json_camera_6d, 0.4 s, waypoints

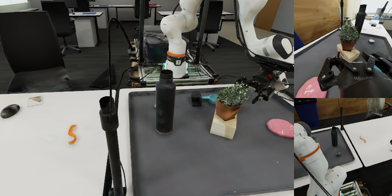R 404 -2 752, -78 58 -23, -54 -44 72, 87. Camera 507, 0 -85 -52
{"arm": {"position": [0.404, -0.002, 0.752], "rotation": [-0.317, -0.681, -0.660, -0.537, -0.445, 0.716], "gripper": 0.087}}

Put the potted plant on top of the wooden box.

{"arm": {"position": [0.401, -0.009, 0.749], "rotation": [-0.312, -0.689, -0.655, -0.540, -0.438, 0.718], "gripper": 0.088}}
